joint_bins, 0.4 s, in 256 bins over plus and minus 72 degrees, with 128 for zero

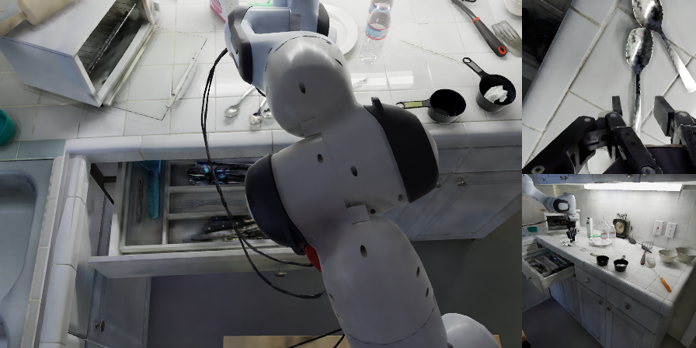R joints 40 38 -34 -93 24 122 56, 661 143 269, -3 0 -100, 83 55 -3, 34. Camera -16 209 1165, 46 0 -89, -1 -100 -1

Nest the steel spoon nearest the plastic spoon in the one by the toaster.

127 131 129 127 130 132 127 65
